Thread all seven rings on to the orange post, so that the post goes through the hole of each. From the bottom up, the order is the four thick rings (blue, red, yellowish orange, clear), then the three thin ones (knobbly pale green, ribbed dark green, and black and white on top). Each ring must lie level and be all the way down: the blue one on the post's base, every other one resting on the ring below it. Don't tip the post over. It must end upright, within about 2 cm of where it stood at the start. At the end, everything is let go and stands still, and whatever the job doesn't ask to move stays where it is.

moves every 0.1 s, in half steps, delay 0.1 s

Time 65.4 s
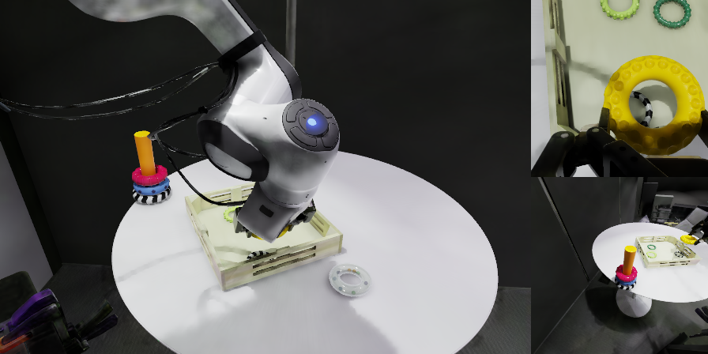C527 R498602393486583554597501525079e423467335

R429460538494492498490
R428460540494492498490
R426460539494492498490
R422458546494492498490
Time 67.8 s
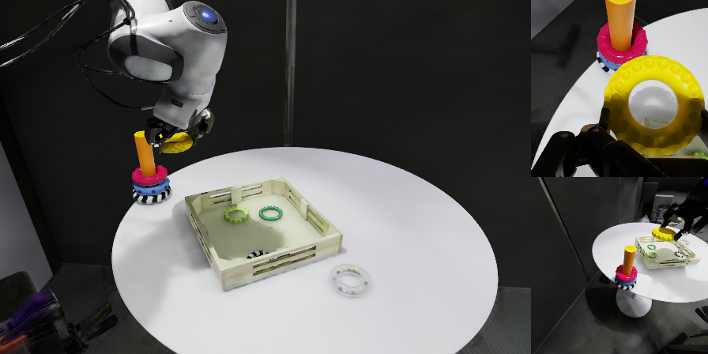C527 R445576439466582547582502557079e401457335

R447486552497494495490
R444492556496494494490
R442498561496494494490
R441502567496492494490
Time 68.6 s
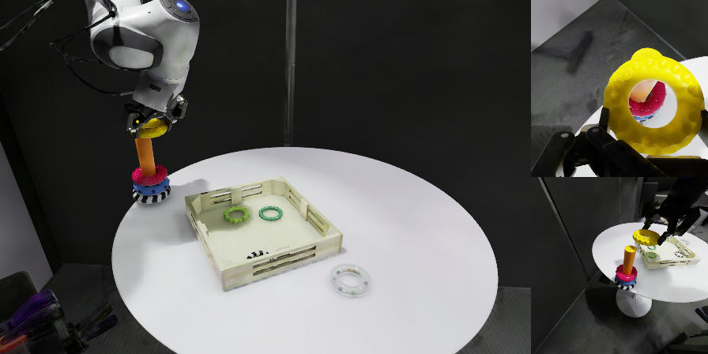C527 R427574453461581543576502565079e398459340

R472508541497498495490
R476506536496500494490
R479504531496500492490
R482504530498500493490
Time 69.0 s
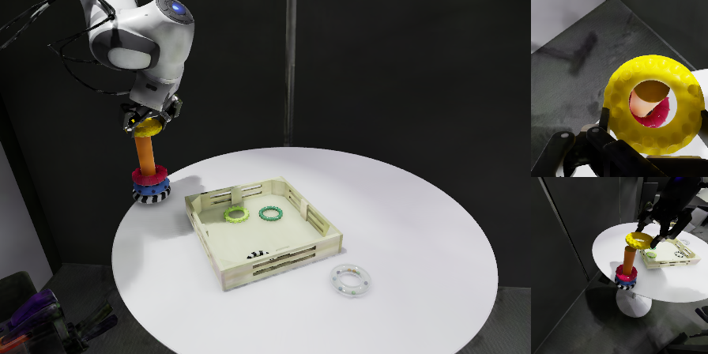C527 R423575458459581542574502568079e399460343

R483504528498500493490
R485504527497502495490
R486504525497502495490
R486504523497502495490
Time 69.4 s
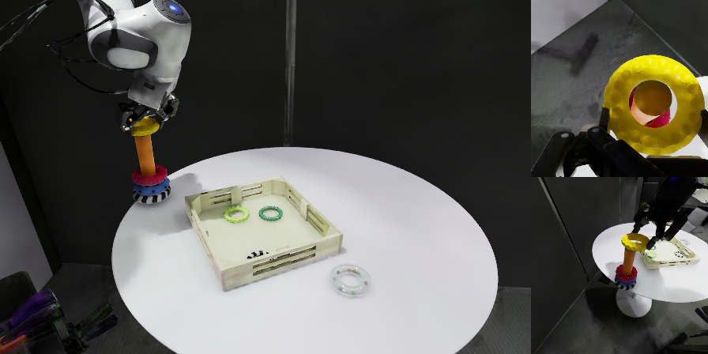C527 R420575460459581541572502569079e398461344

R490502518498502493490
R493502515498502493490
R496502513498504493490
R496502511497504495490
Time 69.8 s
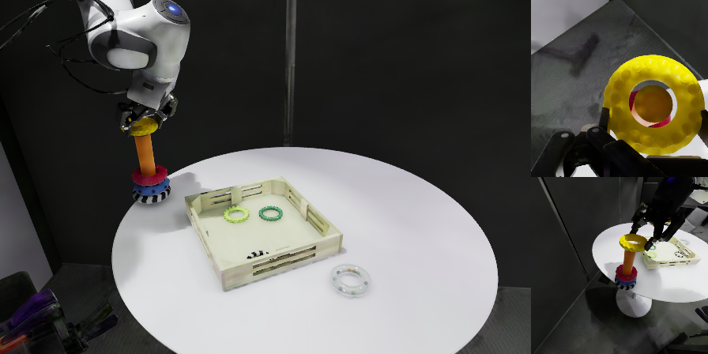C527 R419575461458581541572502569079e398461345

R496502511497504495490
R494502511497502495490
R496500507
hold
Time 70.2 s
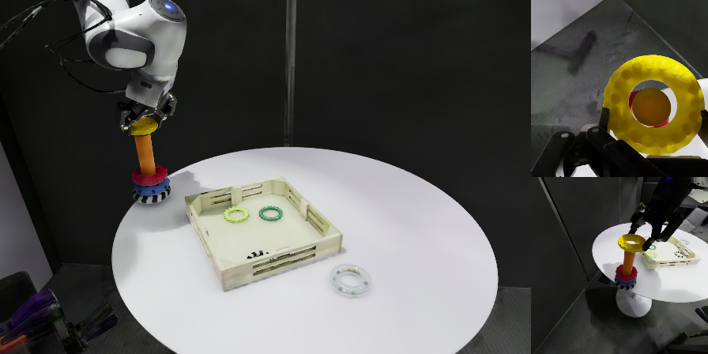C527 R419575462460582541573501569079e398462345

hold
R504500499
R505500497
R503500497
R503500497
R503500497
R503500497
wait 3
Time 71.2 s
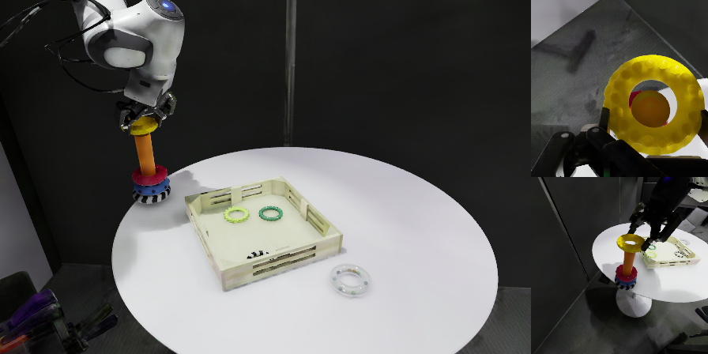C527 R419575463461583541573501568079e398462346

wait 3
R501506498
R503512499
R503526499
R502536501
R501544503
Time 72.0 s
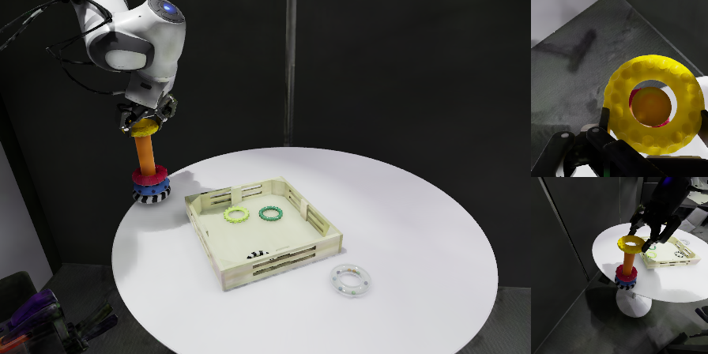C527 R419577462461583540573502568079e398462346

R502546507
R501562511
R498576514506500500490
R495582515506500500490
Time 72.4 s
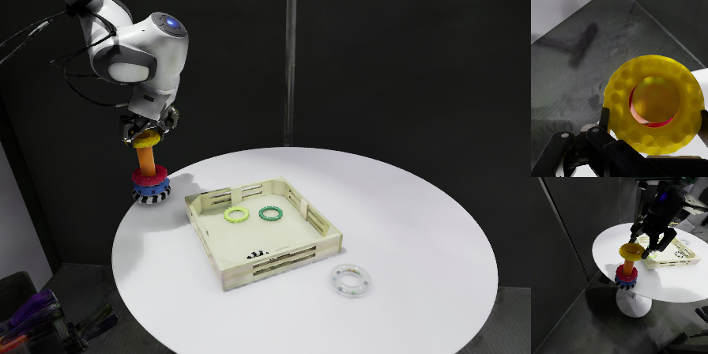C527 R420585461461584538573503568079e400465349

R494564517506500500490
R496554518506500500490
R498542520508500501490
R498538518508502501490
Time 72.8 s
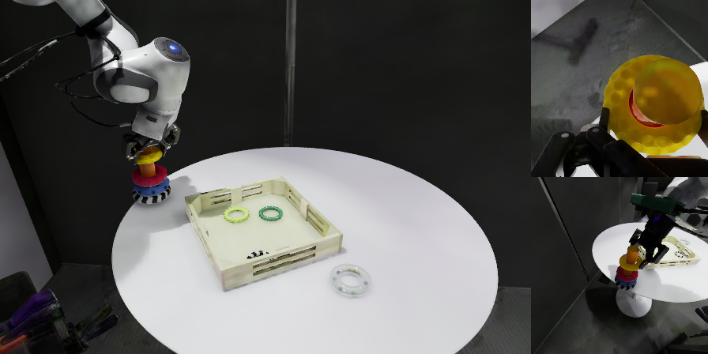C527 R420596461461584538573503568079e402469354

R496534518508502501490
R497530516508500501490
R498524514506500500490
R500520515506500500490
